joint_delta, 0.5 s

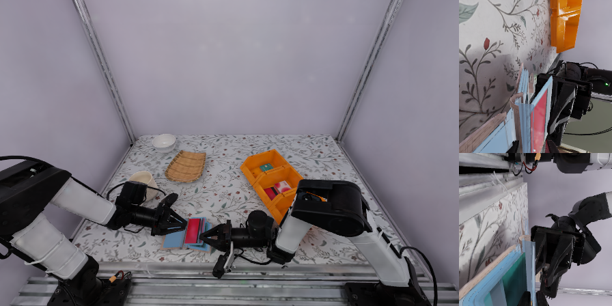R joints 68 134 49 79 -21 -91, 141 102 64, 3 100 -8, 1 8 100, 3. L joints -18 91 17 25 65 -45, 181 176 67, -4 -95 -32, 0 -32 95, 20. Camera -169 8 666, 77 2 -64, 2 -100 -1

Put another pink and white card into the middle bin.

R500500500500506500497 L491507500521491484501
